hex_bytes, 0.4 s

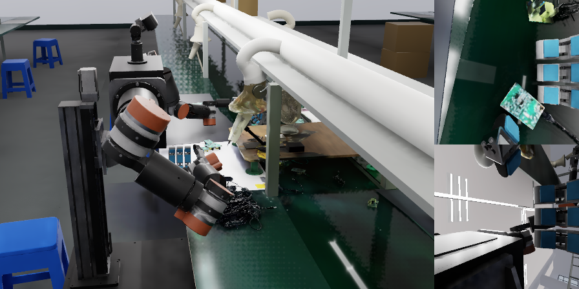R -102 671 1806, 2 -87 49, 67 -35 -66, 36, tips -99 -64 137, -99 -111 135, -74 -129 133, -48 -145 129. L 199 826 2591, -1 100 6, 64 -4 76, 42, tips -100 63 137, -102 120 137, -74 133 135, -45 144 128. Camera 838, 0 34 94, 100 0 0

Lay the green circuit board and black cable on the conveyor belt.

800800800800800800BBD8008008008008008008008008008008008008297A66467F98047FCA0E7FB7E18117CA8568207CE8578237D385582C
